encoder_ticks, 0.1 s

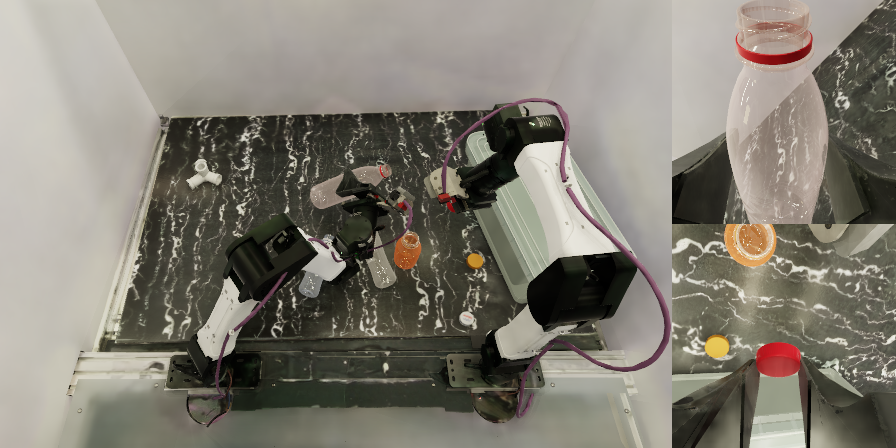R joints 6 92 95 -87 -31 -105, 296 -216 224, 4 51 -86, 92 32 23, 30. L joints -54 126 60 77 -45 58, 413 -17 150, 98 -14 14, 2 -64 -77, 60. Camera -171 19 944, 50 2 -86, 0 -100 -2
2115,3095,3128,1056,1701,851,30,1429,3479,2735,2919,1539,2713,60

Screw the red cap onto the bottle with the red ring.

2095,3173,3254,1012,1624,815,0,1429,3479,2735,2919,1539,2713,54
